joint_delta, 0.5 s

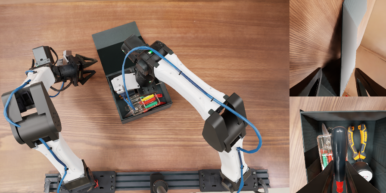R joints 41 123 111 -73 -13 -67, 302 67 124, -9 24 -97, 95 32 -1, 18. L joints 19 119 68 -23 58 -40, 422 239 60, 42 -76 -49, 52 -24 82, 51. Camera 30 57 935, 29 -2 -96, -2 -100 1

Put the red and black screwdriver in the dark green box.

R518473359617501518482 L500500501499500500499
